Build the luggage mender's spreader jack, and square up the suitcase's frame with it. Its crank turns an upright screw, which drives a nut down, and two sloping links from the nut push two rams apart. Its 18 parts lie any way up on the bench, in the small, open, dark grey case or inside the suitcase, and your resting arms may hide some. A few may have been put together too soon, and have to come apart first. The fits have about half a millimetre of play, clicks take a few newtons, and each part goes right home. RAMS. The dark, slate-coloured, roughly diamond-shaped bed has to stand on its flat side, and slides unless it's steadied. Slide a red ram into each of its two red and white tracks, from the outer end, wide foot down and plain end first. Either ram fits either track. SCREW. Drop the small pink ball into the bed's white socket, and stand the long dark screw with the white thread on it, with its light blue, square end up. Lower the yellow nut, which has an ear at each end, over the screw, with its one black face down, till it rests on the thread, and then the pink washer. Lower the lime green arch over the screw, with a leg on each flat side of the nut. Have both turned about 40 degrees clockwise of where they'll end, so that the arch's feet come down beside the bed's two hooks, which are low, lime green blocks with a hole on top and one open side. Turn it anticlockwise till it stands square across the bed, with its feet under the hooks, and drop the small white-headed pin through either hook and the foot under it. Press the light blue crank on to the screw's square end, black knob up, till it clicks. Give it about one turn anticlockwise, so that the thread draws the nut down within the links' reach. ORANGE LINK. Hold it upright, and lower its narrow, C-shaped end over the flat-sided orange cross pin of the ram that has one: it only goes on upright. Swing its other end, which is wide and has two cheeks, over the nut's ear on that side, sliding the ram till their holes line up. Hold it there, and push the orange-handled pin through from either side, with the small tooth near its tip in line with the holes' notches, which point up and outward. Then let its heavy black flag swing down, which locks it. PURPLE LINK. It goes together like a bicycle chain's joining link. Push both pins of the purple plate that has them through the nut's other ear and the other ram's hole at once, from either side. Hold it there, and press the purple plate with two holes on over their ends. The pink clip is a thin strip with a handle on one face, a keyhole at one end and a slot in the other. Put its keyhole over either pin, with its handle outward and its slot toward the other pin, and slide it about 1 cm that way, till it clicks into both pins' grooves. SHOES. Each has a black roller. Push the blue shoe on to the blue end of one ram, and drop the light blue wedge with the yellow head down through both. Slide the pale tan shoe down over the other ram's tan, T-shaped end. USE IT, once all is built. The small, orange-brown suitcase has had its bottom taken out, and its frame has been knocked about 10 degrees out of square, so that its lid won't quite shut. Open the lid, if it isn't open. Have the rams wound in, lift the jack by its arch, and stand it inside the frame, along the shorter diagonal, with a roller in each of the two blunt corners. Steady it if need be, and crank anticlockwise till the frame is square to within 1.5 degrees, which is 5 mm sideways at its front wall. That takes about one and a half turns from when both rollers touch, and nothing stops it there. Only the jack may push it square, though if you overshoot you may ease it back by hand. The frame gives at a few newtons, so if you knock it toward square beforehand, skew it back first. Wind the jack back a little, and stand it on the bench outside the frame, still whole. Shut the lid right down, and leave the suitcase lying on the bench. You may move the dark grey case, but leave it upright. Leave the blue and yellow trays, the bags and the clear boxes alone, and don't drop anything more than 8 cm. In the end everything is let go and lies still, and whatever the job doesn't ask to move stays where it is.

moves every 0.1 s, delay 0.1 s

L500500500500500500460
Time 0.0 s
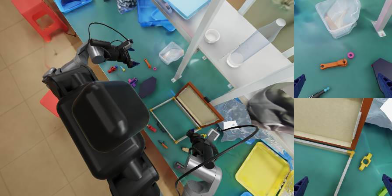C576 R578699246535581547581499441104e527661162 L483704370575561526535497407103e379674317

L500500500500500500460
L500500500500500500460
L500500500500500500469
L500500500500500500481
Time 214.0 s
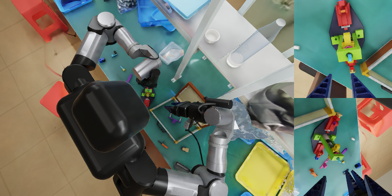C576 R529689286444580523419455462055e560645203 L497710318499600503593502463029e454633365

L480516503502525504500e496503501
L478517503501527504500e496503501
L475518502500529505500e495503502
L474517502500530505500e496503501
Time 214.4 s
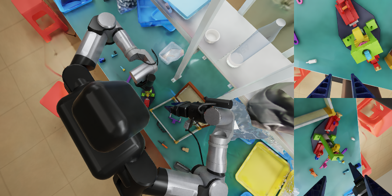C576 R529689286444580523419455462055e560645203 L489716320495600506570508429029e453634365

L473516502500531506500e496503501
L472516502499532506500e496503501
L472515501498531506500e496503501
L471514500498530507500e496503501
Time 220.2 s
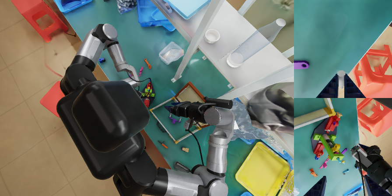C576 R529689286444580523419455462055e560645203 L458742321480598508459500409010e445649364

L479488471496477505491e485513499
L475484468497473506491e481516499
L477483472498475506491e482515498
L484488481498483505491e487510499
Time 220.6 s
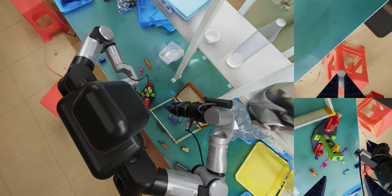C576 R529689286444580523419455462055e560645203 L449736309472596496494494400010e440653364

L494495492499493502491e494504499
L499499499
hold
hold
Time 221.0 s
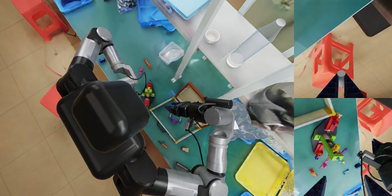C576 R529689286444580523419455462055e560645203 L447735307470595494500493400010e438655364

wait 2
L499500500500499501491e500500500
L495500500501495503491e498501500
L490500500502488506491e495501500
L486500500502482510491e493500501
L483499500503477513491e491500501
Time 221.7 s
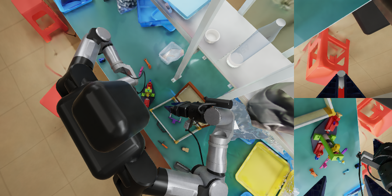C576 R529689286444580523419455462055e560645203 L443734307463592490516496401010e436655364

L481498499505472515491e489500501
L480496497506468518491e487500501
L481493495506465521491e486499501
L484491493507462523491e484499501
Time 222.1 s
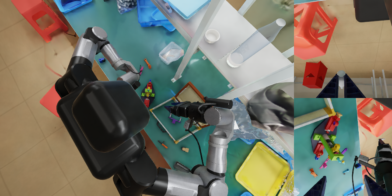C576 R529689286444580523419455462055e560645203 L435732305447582477556513418010e431654365

L488488491508459525491e483498501
L492486490508458527491e482497501
L499485491508457529491e481497500
L506484492508456531491e481496500
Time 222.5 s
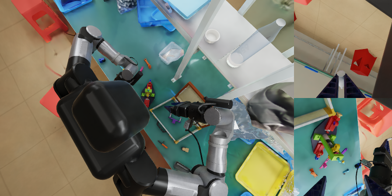C576 R529689286444580523419455462055e560645203 L431726301440563450580549466010e424653365

L513483495508456531491e481495500
L519483499507457532491e481494500
L524484503505458532491e483494499
L529486509503459532491e484494499
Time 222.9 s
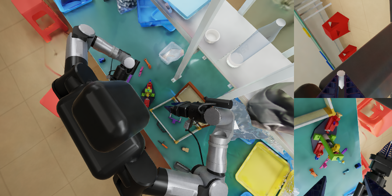C576 R529689286444580523419455462055e560645203 L439718299456543421552584517010e416651365

L532488515501461531491e485494499
L533490521500463529491e486494499
L532491526499466527491e486493499
L530492530498468524491e488493499
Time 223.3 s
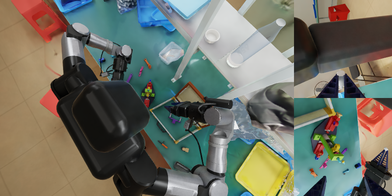C576 R529689286444580523419455462055e560645203 L452712307488530405498595530010e411649364

L528493531497471521491e489493499
L524494531497475518491e490494499
L520495529497479515491e492495499
L515496525497483512491e494495499
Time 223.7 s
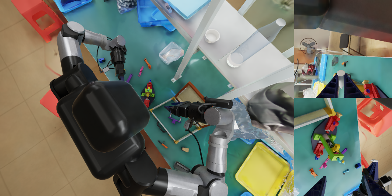C576 R529689286444580523419455462055e560645203 L462709319515526405462591518010e407646364

L510497519498487508491e495496499
L506499512499492504491e497498499
L503500505500497502491e499500500
hold
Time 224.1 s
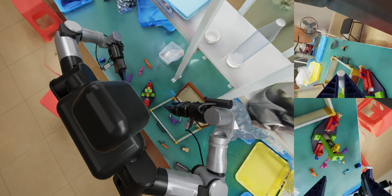C576 R529689286444580523419455462055e560645203 L465708324525525406454588511010e405645364

hold
hold
hold
L502502499499499501491e500503499
L507506497498496504491e500507498
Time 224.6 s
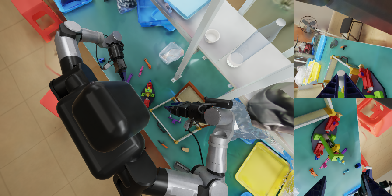C576 R529689286444580523419455462055e560645203 L465709324525525406453588511010e405646363

L513512496496491508491e499512496
L519518494494487512491e498516494
L523522492491484516491e497521491
L526525492489481519491e496524489
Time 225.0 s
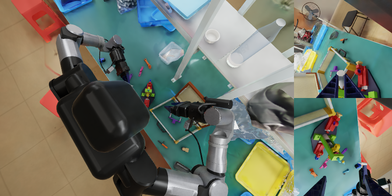C576 R529689286444580523419455462055e560645203 L473715321537522410438578494010e404652361

L528527493487479520491e495525486
L528528495485477521491e494526484
L527529497483476522491e493526482
L524529498482476522491e492524480
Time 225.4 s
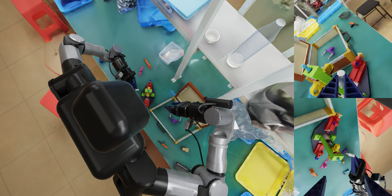C576 R529689286444580523419455462055e560645203 L484727319558519421425550457010e402662355

L521528500482477521491e492522480
L517526502482478519491e492520480
L514523503484480516491e493517481
L509520503486483513491e494513484
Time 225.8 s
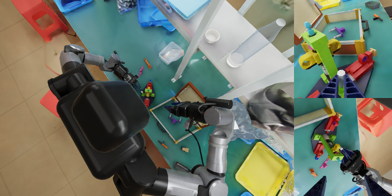C576 R529689286444580523419455462055e560645203 L492738319576520438435514426010e399670347

L506515503489488509491e496510488
L503510503493493506491e498506493
L501504502498497503491e499502497
hold
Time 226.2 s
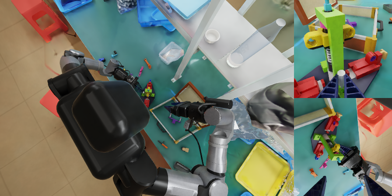C576 R529689286444580523419455462055e560645203 L493742320581521445443500418010e398673343

hold
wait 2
L500502500
L501504499500500499491
L501504498
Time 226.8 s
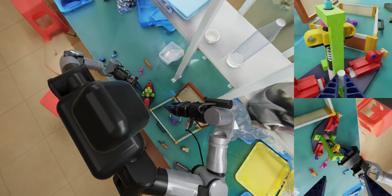C576 R529689286444580523419455462055e560645203 L493743319581521445444500417010e398674343

hold
hold
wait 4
L500500499500500500506
L500500498
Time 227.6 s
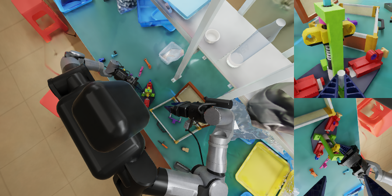C576 R529689286444580523419455462055e560645203 L493743319581520445444500417010e398675342

L500503499
L499505499
L499506500
L500507500
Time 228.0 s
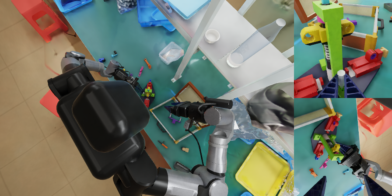C576 R529689286444580523419455462055e560645203 L494744319581520444443500418010e399675342

L499506500
L499505501
L500505501e502506494
L500504501e501506494
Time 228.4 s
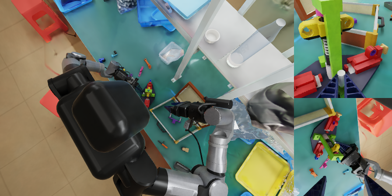C576 R529689286444580523419455462055e560645203 L493747318580521444443501418010e400677341

hold
hold
hold
hold
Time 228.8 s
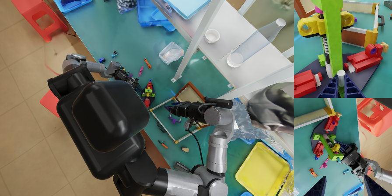C576 R529689286444580523419455462055e560645203 L493747319581520444443500418010e400678340

L500501500499500500514
L500501500499500500509
L500500500500500500505
hold
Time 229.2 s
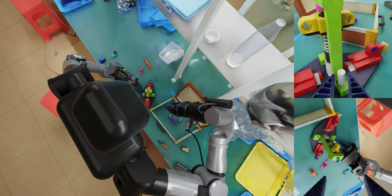C576 R529689286444580523419455462055e560645203 L493747319581520445443500418020e400678340

hold
hold
L495493503
L490486507
